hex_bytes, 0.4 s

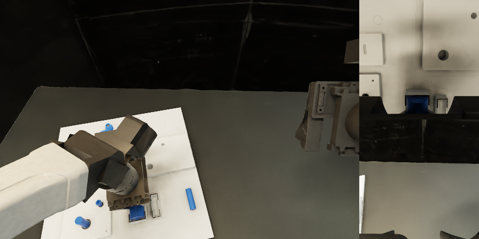R 238 322 196, 3 68 73, 100 0 -4, 73. L -119 502 131, -4 98 22, 98 -1 19, 29. Camera 539, -3 80 60, 100 3 0

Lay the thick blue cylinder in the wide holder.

80080080080080080002F8048127DD8037FE7F9663
